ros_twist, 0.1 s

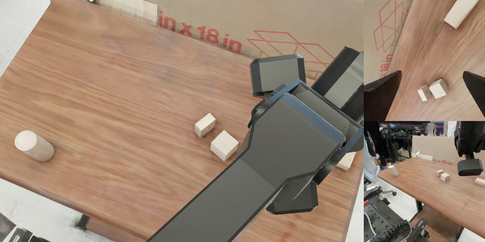R 533 -129 96, 47 15 -87, -74 -47 -48, 83. Camera 248 -123 667, 39 18 -91, 42 -91 0

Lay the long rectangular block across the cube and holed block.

twist: {linear: {x: 0.036, y: -0.167, z: -0.035}, angular: {x: -1.13, y: -0.31, z: 1.23}}
gripper: {position: 0.084}
